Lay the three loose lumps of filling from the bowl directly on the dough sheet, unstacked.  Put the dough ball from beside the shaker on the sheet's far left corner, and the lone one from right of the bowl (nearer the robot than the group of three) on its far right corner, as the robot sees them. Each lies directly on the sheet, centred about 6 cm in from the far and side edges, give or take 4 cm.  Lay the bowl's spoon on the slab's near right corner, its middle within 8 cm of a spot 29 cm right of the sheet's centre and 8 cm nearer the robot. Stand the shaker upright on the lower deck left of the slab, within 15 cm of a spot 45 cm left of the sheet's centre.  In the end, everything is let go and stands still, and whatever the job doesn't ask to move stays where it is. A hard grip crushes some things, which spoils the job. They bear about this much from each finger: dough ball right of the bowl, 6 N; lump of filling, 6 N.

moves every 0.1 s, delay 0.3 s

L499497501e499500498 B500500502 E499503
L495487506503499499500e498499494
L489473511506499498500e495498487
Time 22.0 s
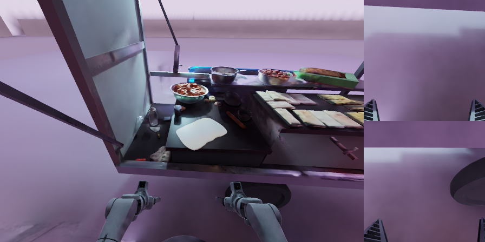C536 R568714345503586551600500494119e551607228 L452716347501588547600500498119e436607233 E500536

L482459514509499497500e492496481
L479445517512499496500e490494476
L478432517514499497500e489492473
L478420516515501498500e488490471
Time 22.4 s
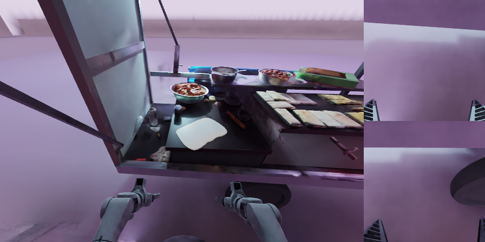C536 R568714345503586551600500494119e551607228 L449706352504584554600497499119e435606229 E500536

L481411512516503499500e487488470
L487406507516505500500e487486469
L495405501516507501500e488485469
L502407496515508502500e488484471
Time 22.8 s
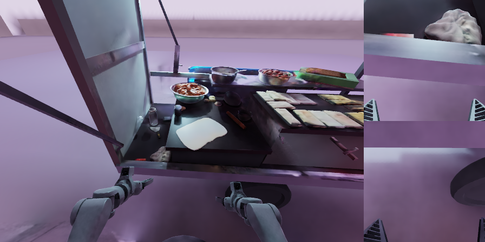C536 R568714345503586551600500494119e551607228 L441674360508571570600492497119e430603219 E500536

L509413491513508503500e489484474
L515422489511509503500e490485478
L517437487509508503500e492487482
L515455489507506503500e494489485
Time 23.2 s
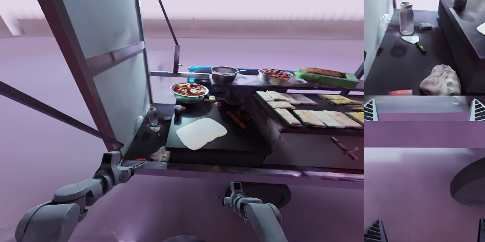C536 R568714345503586551600500494119e551607228 L440640360514556582599494487119e426598209 E500536

L510474492504504502500e496493491
L504489496e498497497
L501496499
hold
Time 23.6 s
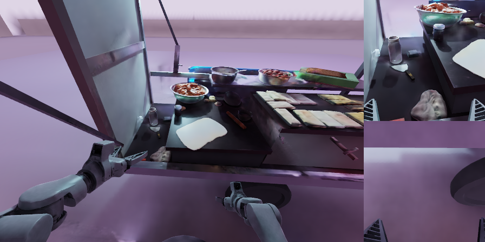C536 R568714345503586551600500494119e551607228 L446617356521546586597500476119e423594202 E500536

hold
hold
hold
hold
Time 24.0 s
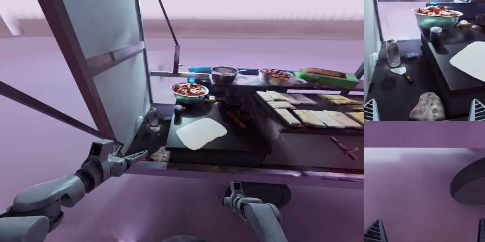C536 R568714345503586551600500494119e551607227 L446615356521545587597501476119e422593202 E500536

R501497501e500500498
R502487503503500501500e502499492
R504473505507500502500e503498482
R508459506511500503500e505496473
R508445506513499503500e507494467
R507432505515498503500e508491462
R505421503516497503500e509488459
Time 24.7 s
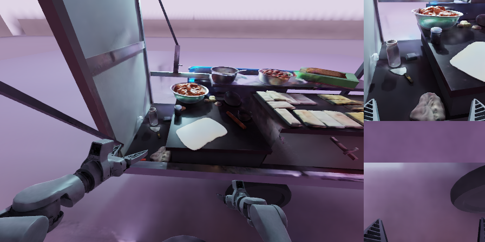C536 R570703348501581558600503494119e552606221 L446615356521545586597501476119e422593202 E500536

R502412499517496502500e509485458
R497406496517494500500e509482458
R491405492516492500500e509481460
R486409490515492500500e509480463
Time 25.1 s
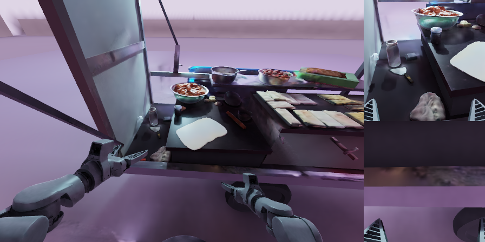C536 R572672351496566575600507499119e554602207 L446615356521546586597501476119e422593202 E500536

R482417488513492499500e507480467
R481429487511492498500e506482473
R483445489508494499500e505485479
R489468492505496500500e503490487
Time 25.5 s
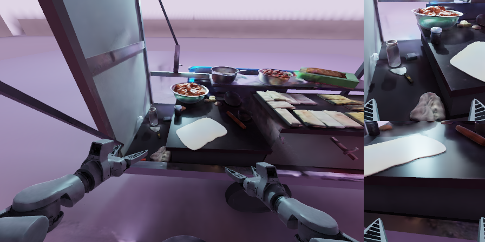C536 R568639349490550586599504509119e556596195 L446615356521546586597501476119e422593202 E500536

R495487496e501495494
R499497498
hold
hold
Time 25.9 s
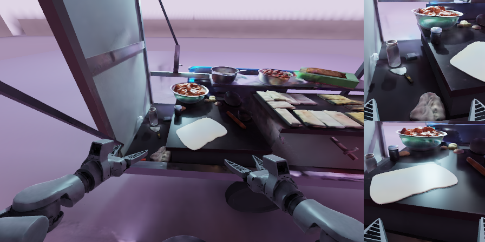C536 R562620346484542589599502517119e558591188 L446615356521546586597501476119e422593202 E500536

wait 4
B505499500
B510499500
B515498499
B519497499
B521496499
B521496499
B522495499
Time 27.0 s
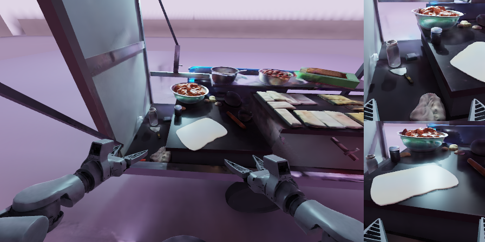C535 R561620347482541589598502519119e558591188 L445615355520546587597501477119e423593201 E500536

B522495500
B522495500
B522495499
B522495499
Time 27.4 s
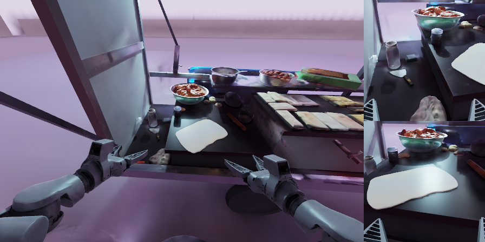C536 R563620348483541589598502518119e560592189 L447616357520546587597501477119e424594203 E500536

B522496499
B522496499
B522496499
B522495499
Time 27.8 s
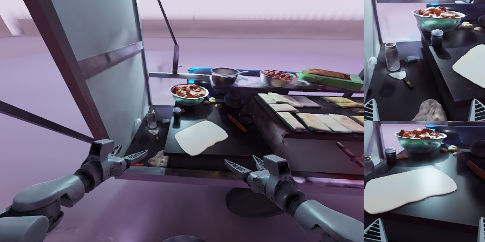C536 R560621345483541589598502518119e556593187 L444617355521546587597501476119e421595201 E500536

B522495499
B522495499
B522495499
B522495499
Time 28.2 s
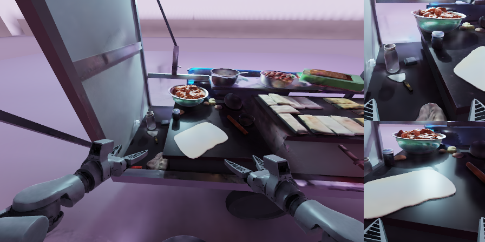C536 R564620350483541589598502518119e561592191 L448616359520546587597501477119e425594205 E500536

B522495498
B522495498
B522495498
B522496499
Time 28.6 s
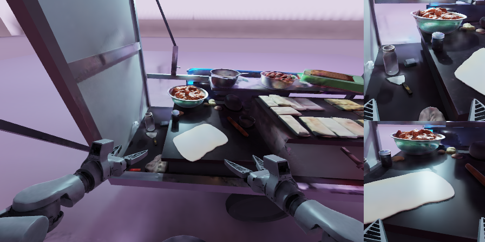C537 R563621346482541589598502519119e561592188 L447617354520546587597501478119e426594200 E500536

B522496499
B522496499
B522495499
B522495499
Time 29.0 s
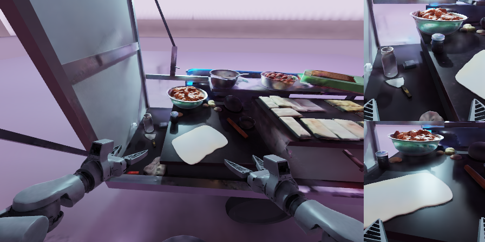C536 R562622350483541589598502518119e560594192 L446618359520546587597501477119e424596205 E500536

B522495499
B522495498
B522495498
B522495499
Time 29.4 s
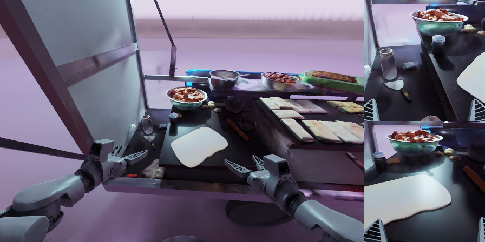C536 R563620349484541590598502517119e559592190 L448616359521546586597501476119e423594205 E500536

B522495499
B522496499
B522496499
B522496499
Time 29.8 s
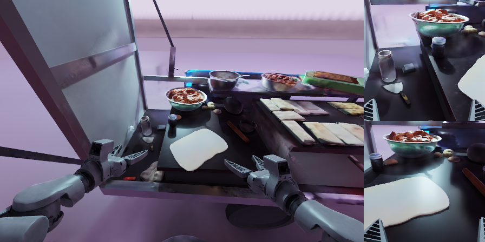C536 R566618347483541589598502518119e563589189 L450614357520546587597501477119e427592203 E500536

B522495499
B522495499
B522495498
B522495498
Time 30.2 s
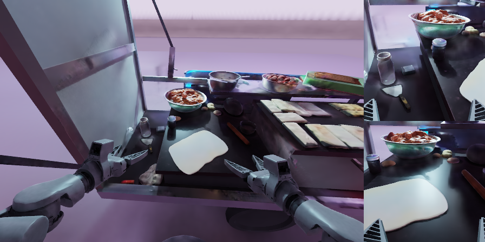C536 R562619347484541589598502517119e558591189 L446615357521546587597501476119e422593203 E500536

B522495498
B522495499
B522495499
B522496499
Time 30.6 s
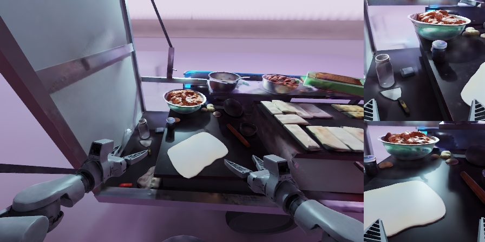C535 R564619347482541589598502519119e562591189 L448615355520546587597501477119e426593201 E500536

B522496499
B522496499
B522495499
B522495498
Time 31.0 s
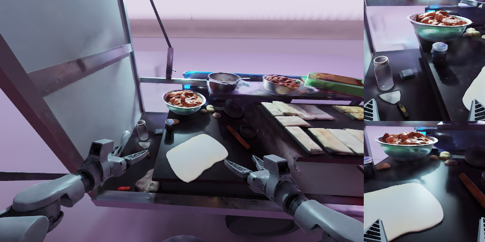C536 R564619347483541589598502518119e561591188 L448615356520546587597501477119e426593202 E500536

B522495499
B522495499
B522495499
B522495498
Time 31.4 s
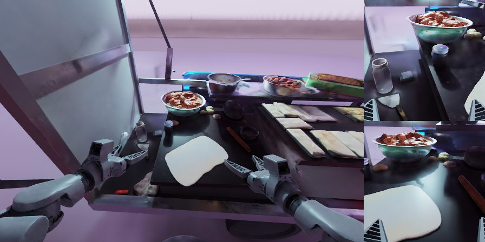C535 R560616347483541589598502518119e557587188 L444612356520546587597501477119e421589202 E500536

B522495498
B522496499
B522496499
B522496499
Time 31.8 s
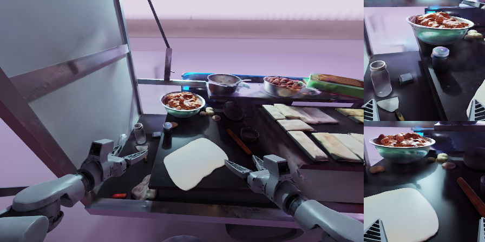C536 R562617348483541589598502518119e559588189 L446613357520546587597501477119e424590202 E500536

B522495499
B522495499
B522495498
B522495498
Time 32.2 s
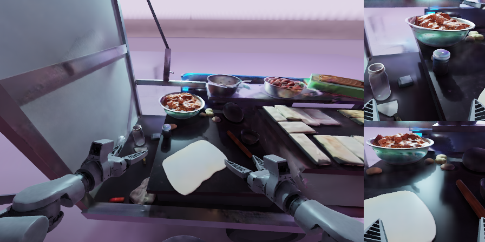C536 R562620345483541589598502518119e558591187 L446616355521546587597501477119e423593201 E500536

B522495498
B522495499
B522496499
B522496499
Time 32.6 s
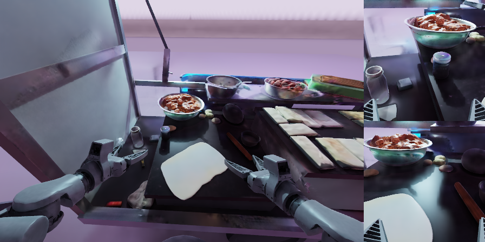C535 R564618346483541589598502518119e561590187 L448614355521546587597501477119e425592201 E500536

B522496499
B522495499
B522495499
B522495499
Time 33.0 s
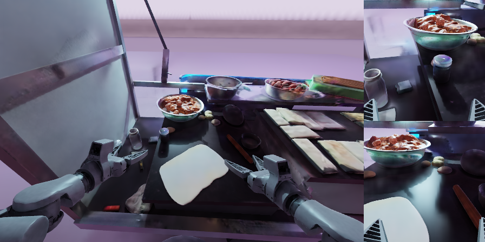C536 R561618347483541589598502518119e558589188 L445614356520546587597501477119e422592202 E500536

B522495499
B522495498
B522495498
B522496498
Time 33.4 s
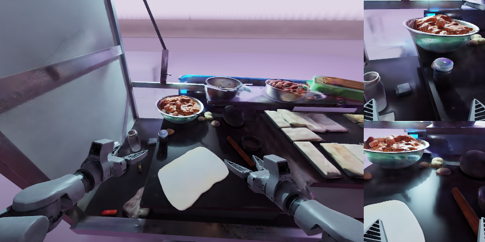C535 R566617341484541590598502517119e561589182 L450613351521546586597501476119e426591197 E500536

B522496499
B522496499
B522495499
B522495499
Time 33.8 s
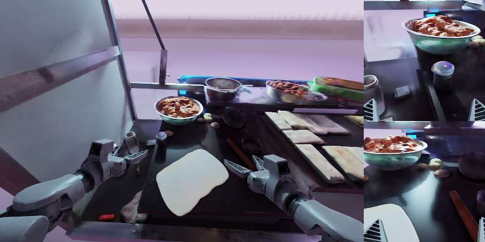C535 R564617348483541589598502518119e561588190 L448613357520546587597501477119e425590203 E500536

B522495499
B522495499
B522495498
B522495498
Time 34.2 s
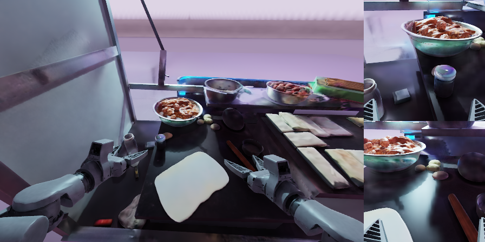C535 R564616348483541589598502518119e561588190 L448612357520546587597501477119e425590203 E500536

B522496499
B522496499
B522496499
B522495499
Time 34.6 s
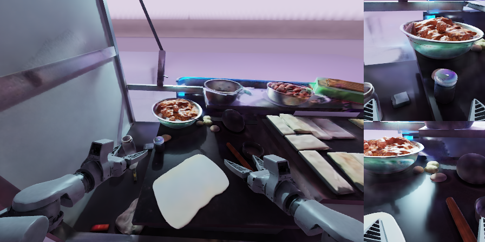C535 R563618346483541589598502518119e560590188 L447614356521546587597501477119e424592202 E500536

B522495499
B522495498
B522495498
B517496499
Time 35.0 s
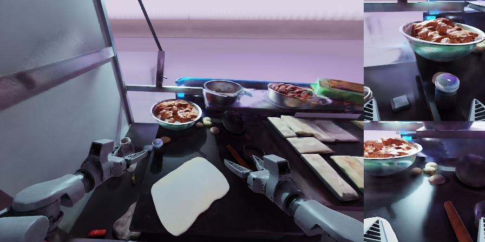C536 R564621343483541589598502518119e561593185 L449617353521546587597501477119e426595199 E500536

B512497499
B507498500
hold
hold
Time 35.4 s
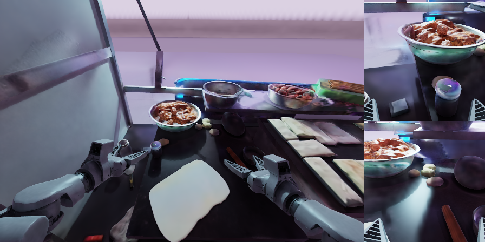C536 R563619347482541589598502519119e562590188 L447615355520546587598501478119e426593201 E500536

hold
hold
E500572
E500572
E500532
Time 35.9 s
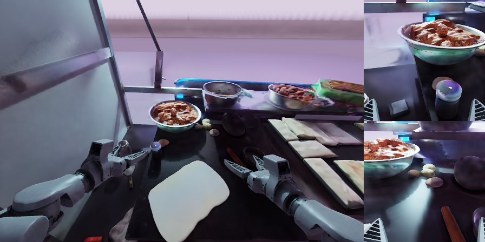C536 R563619347482541589598502519119e562590188 L447615355520546587598501478119e426593200 E500539

hold
hold
L504502503e496500503
L515508512501501500500e487500509
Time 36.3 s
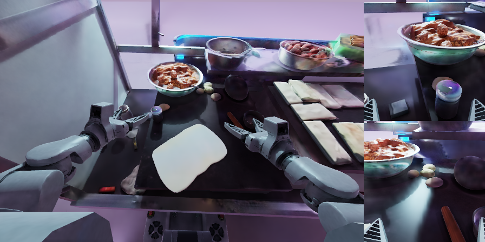C551 R563615345482541589598502519119e561587187 L447611353520546587597501478119e425589199 E500550

L528517519e478500517
L533525521e472499523
L531532516499501501500e471497524
L523533509498500501500e475496522
L512524504e483497515
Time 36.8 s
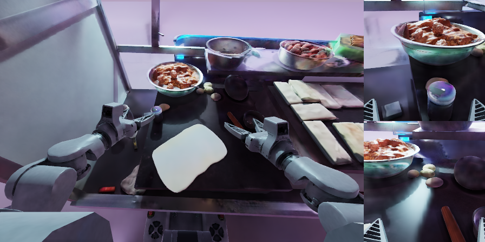C551 R563615345482541589598502519119e561587187 L455616358520545587597500477119e420589203 E500550

L504511502e492498507
L501503501
hold
L502500500
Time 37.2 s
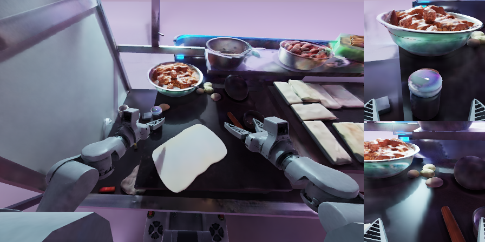C551 R563615345482541589598502519119e561587187 L462627361520547586597501477119e412588210 E500550

L502500500
hold
hold
hold
R499501503e500502503
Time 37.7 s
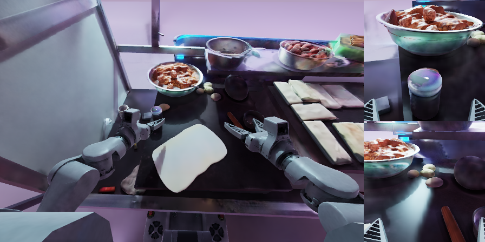C551 R563615345482541589598502519119e561588187 L463627361520547586597500477119e412587210 E500550

R497502513501502502500e501507509
R494505525502504505500e502514519
R489508537502505507500e502520530
R485509548502505508500e503525541
R481510555502506508500e504527550
R478513560500506507500e505525557
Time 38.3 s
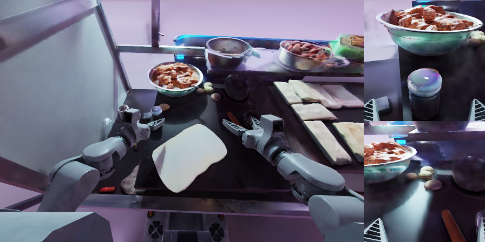C551 R561617353484539591599507514119e562592194 L463627361520547586597500477119e412588210 E500550

R476513563499506506500e506523564
R476513563498506503500e506519569
R478513561496506500500e507513571
R484511558495506498500e507507572
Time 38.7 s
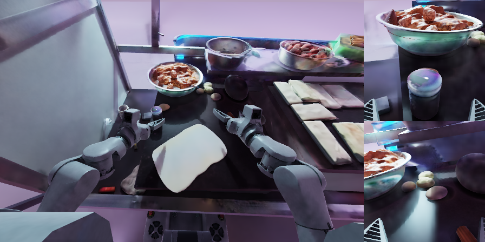C551 R553624375488538592598518505119e564600214 L463627361520547586597500477119e412588210 E500550

R493510553495506495500e508502570
R500508547495506492500e508496565
R508504542495507491500e507492559
R515499536496507491500e506490552
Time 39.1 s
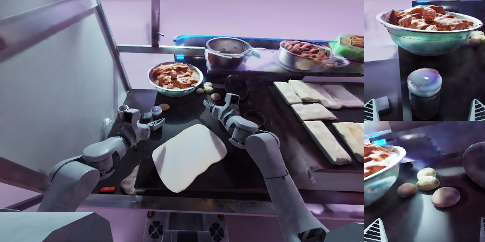C551 R546631394495544590598518496119e566604236 L463627361520547586597500477119e412588210 E500550

R518496529497506491500e505490542
R516496521498505493500e505491531
R510497512498503496500e503494519
R505497506e502497509
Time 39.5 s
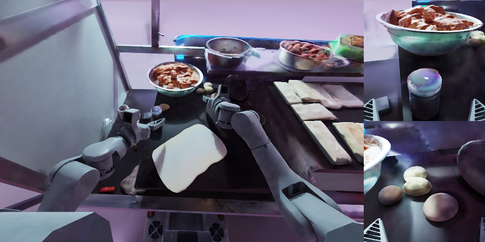C551 R550634409510551585599505485119e569602258 L463627361520547586597500477119e412588210 E500550

R501499502
hold
R500503499
R499503499
